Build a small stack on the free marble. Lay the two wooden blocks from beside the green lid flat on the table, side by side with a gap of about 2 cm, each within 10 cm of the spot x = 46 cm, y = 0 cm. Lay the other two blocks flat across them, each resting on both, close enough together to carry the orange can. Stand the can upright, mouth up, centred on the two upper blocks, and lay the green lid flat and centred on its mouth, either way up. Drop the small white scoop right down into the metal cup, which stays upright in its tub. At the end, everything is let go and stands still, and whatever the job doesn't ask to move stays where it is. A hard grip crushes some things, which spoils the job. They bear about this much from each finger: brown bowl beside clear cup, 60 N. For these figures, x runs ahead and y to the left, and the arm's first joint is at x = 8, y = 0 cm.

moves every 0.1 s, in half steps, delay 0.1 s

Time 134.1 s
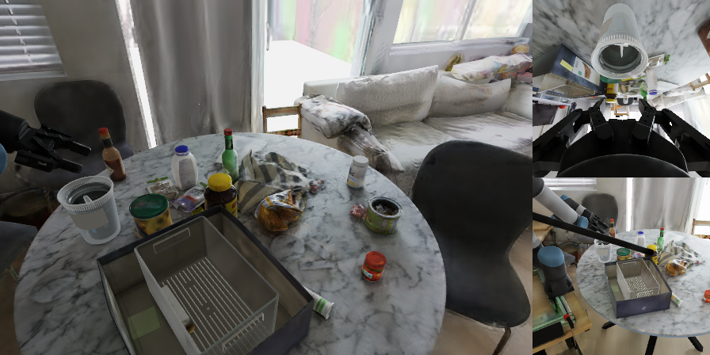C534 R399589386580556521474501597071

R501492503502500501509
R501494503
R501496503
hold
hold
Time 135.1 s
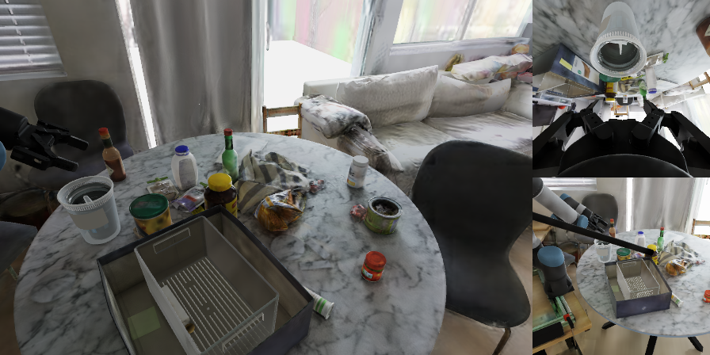C534 R400588386580556522474500597085

hold
hold
hold
hold
hold
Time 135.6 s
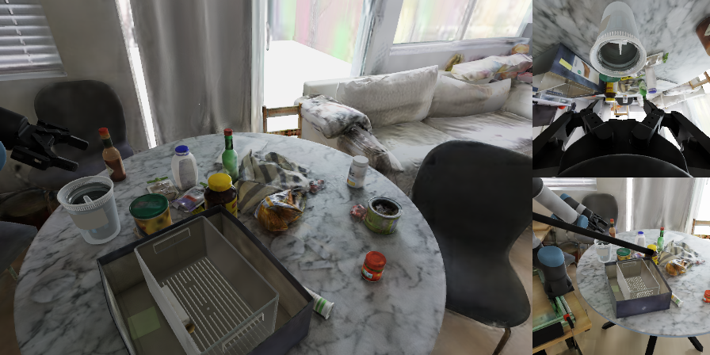C534 R400588386580556522474499597085

hold
hold
hold
hold
hold
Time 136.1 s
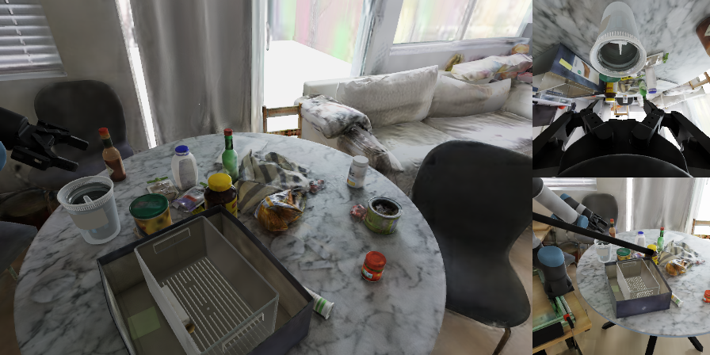C534 R400588386580556522474500597085

done
